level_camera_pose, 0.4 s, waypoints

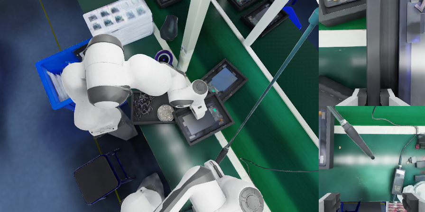R 243 764 -119, 2 100 0, 47 -1 -88, 78. L 182 964 276, 2 100 0, 44 -1 -90, 14. Camera 1072, 0 96 27, 100 0 0
R561691220502600500547499412078 L546741319502600500544499410014

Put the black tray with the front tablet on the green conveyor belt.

L561742325499600500548500412000
